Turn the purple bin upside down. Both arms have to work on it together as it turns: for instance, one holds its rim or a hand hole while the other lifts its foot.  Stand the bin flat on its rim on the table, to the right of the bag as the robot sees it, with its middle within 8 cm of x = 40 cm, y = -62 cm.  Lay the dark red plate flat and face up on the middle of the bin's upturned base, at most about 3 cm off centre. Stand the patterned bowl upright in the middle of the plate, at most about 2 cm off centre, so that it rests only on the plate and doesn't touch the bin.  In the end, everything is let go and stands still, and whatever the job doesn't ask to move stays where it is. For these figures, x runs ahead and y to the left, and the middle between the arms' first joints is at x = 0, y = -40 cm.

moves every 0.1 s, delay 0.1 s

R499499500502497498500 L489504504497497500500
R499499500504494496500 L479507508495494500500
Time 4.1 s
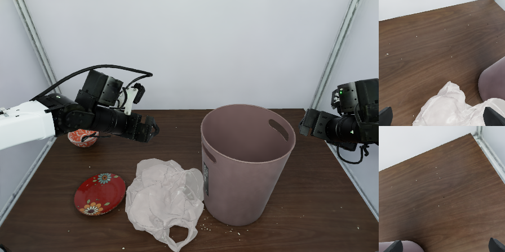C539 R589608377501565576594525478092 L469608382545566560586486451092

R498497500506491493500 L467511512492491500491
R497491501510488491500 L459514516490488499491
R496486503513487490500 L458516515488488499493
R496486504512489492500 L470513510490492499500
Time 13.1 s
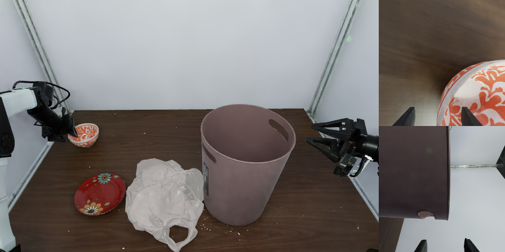C539 R573594359408500540501400501041 L385654423514594532594477525046

L498497502
L498499500
hold
hold
R499500502 L499499500500499499460
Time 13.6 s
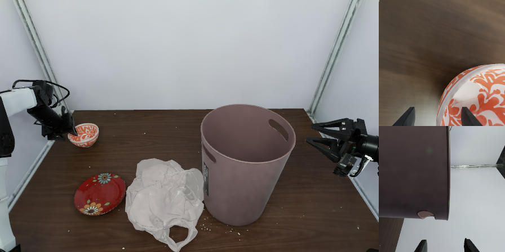C539 R573594359408500540501400501041 L385653423513593533594478525046

R498500503500499500500 L499499500500500499460
R496501506500498500500 L499499500500500500470
R495501509500496500500 L500500499500500500495
R492500511501495500500 L501500499500500500495
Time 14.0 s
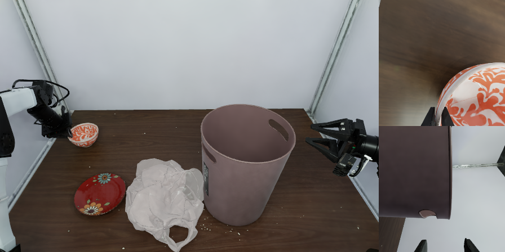C539 R573595359408500540501400503041 L385653424513593534594478526006

R490496511503494499500 L500501499500500500495
R490491511505495499500 L500489499
R491488512507495499500 L500478499
R493488510507496498500 L502464495
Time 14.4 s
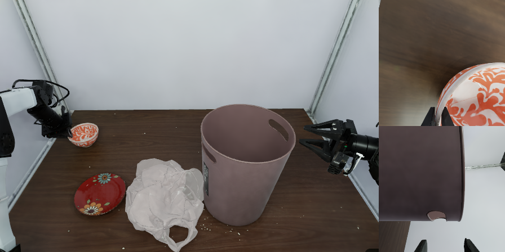C539 R571598362406501535502400507041 L385653423513593533594478526006

R494488509506496499500 L505453492
R495486506506497499500 L508449488
R496489505506498499500 L513450476
R496490503505498499500 L519446469
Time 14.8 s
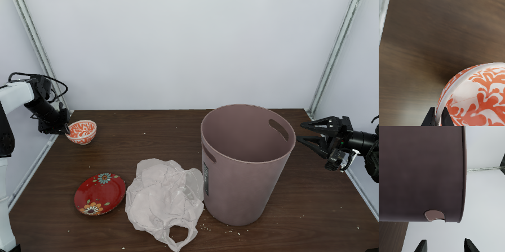C539 R570598364406500533502400506041 L385648422513595530594479527006

R497489502505498499500 L524445463505500499495
R497489502505498499500 L528450459505500499495
R497489502505498499500 L528460459504500499495
R497490502504499499500 L526470459503500499495
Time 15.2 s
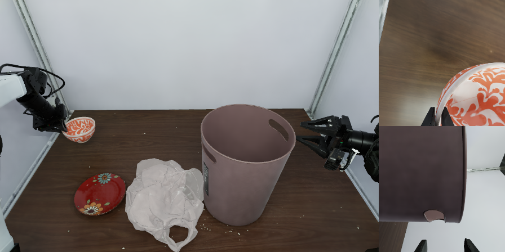C539 R570597365405500533501400504041 L391635410513594531594479526006

R498494501503499499500 L526477459503500499495
R499498500 L525480459504500499495
L525480460505500500495
L525482462506499500495
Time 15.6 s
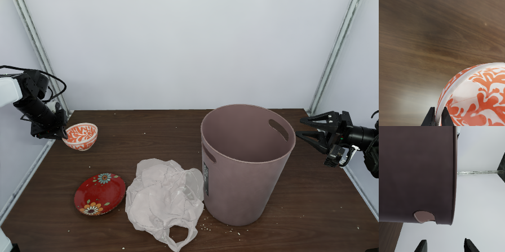C539 R570595365405500532500400501041 L397633397513595528594479526006

L525486463506499500495
L525491463506499499495
L524498463505499499495
L523502464505499499495
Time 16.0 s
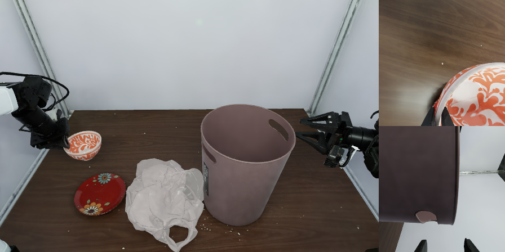C539 R570596365405500532500400502041 L404632384513595529594480526006

L522504466505499499495
L522507467506498499495
L521508468506498499495
L520509470506498499495
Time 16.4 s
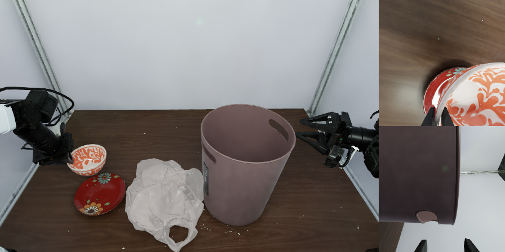C539 R570596365405500532500400502041 L411635371512595529595480525006

L515505481505498499495
L511507489505498499495
L508510494505498499495
L506513493505498499495
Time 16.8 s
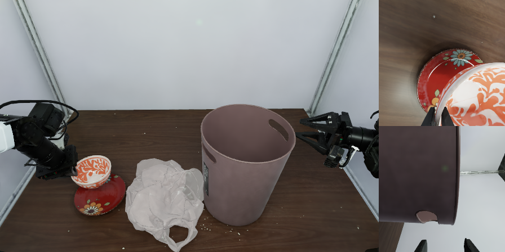C539 R570596365405500532500400502041 L416639364513595530595480525006

L506511493505499499495
L506505497505499498495
L505503502506499498495
L504504503505499499495
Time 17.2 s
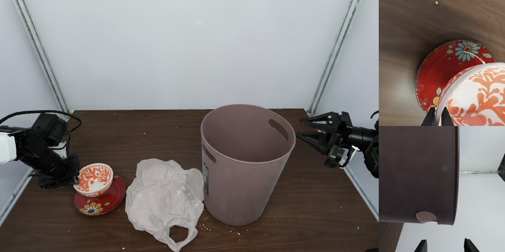C539 R570596365405500532500400501041 L417644361512595529594480526006

L503505503505500499495
L503506502504500499496
L503506503504500499495
L503504502504500499495
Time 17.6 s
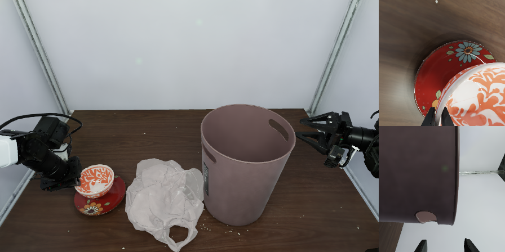C539 R570596365405500532500400501041 L417646361512594531594479526006

L503502502504500499496
L503501502503500499496
L503500502503500499495
L503500501
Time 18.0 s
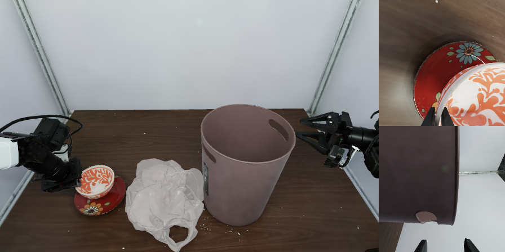C539 R570596365405500532500400501041 L417647361512594531594479526006

L502500501
L502499501
L501498501
L501497502
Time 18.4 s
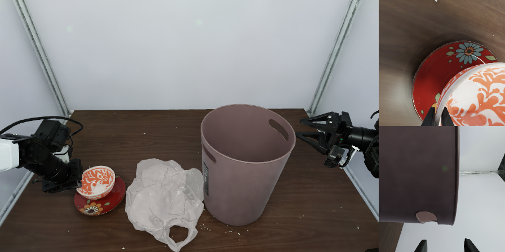C539 R570596365405500532500400501041 L417647361512594532594479526006

L501497501
hold
hold
hold
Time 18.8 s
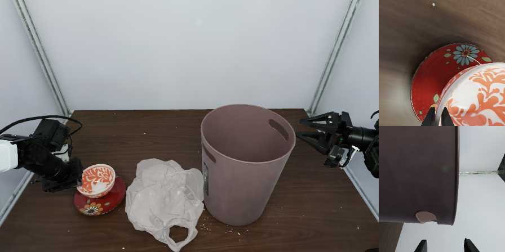C539 R569595365405500532500400501041 L418647361513593534594478526006

hold
R496500501 L497504497
R492500502 L494507494
R485500505 L493512494
R480500508 L493514495
R478500512 L494512500
R478500515499503500500 L496510503
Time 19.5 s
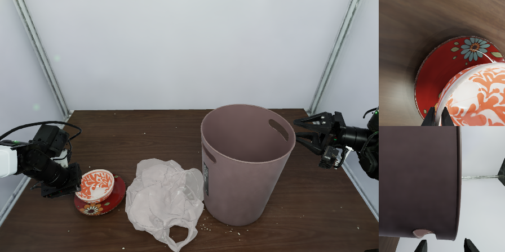C539 R564595364404500528500400501041 L416650359512594533594478527006

R483502517499504500500 L498505504
R488503517499505500500 L498503504
R494503514499505500500 L498503503500502500530
R498502511500505500500 L498503501500502500530
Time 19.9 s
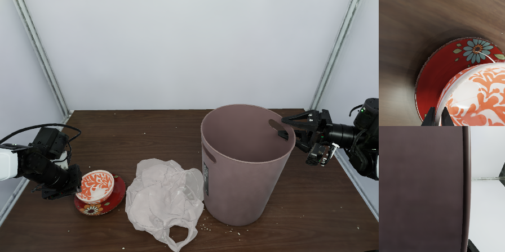C539 R558595366404500527500400502041 L416651359512593534594478527007

R501501509500504500500 L498503500499502500526
R501501508500503500500 L497505498
R501501507 L498505496497502501500
R501501507 L499505496497502501500
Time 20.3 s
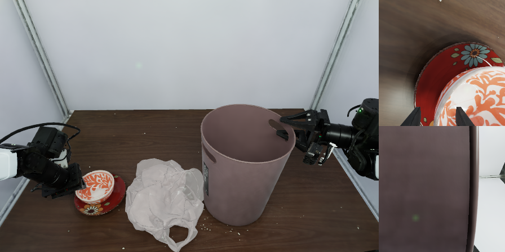C539 R558595367404500529500400502041 L416651361513592536594477526035

R501501506 L500505496
R500500504 L500504496
R500499502 L500503496
L498491493
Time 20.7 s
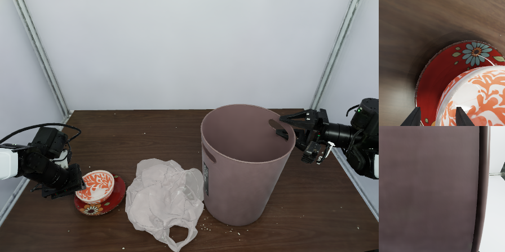C539 R558596368405500530500400502041 L416652360513593535594477525035

L497479489
L504465489502498497500
L512451493507497494500
L520446495509496491500
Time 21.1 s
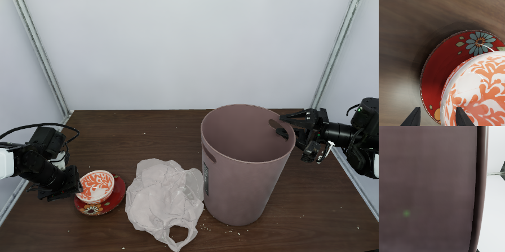C539 R558596369405500531500400502041 L415648357513594533594478525035

L517462496506496492500
L524471498505494489496
L531476501506492486500
L537474504508492485500
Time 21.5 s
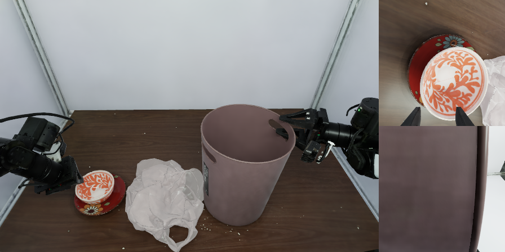C539 R558596369405500531500400502041 L421638356519590539592470525033

L541468509512491482500
L542466513514489481500
L539468515514489481500
L541468515515488481493
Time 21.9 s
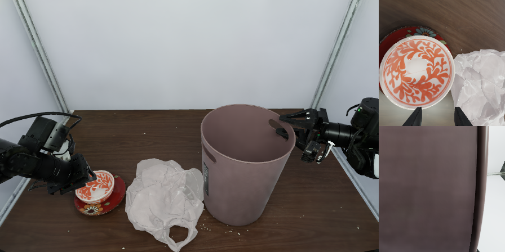C539 R558596369405500531500400502041 L433633355530584545587456524032

L539468516515487481493
L536470514514487482495
L536470513514486481500
L537469512514486480500
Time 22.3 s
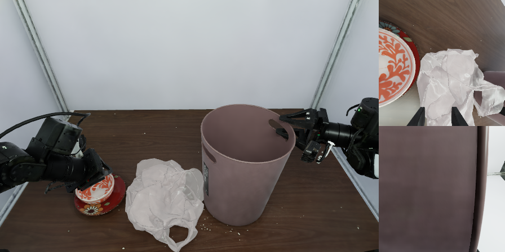C539 R558596369405500531500400502041 L446627356539575554578442523026

L537470511514487480500
L538470509514487479493
L539471508513487478493
L539473506512487478495
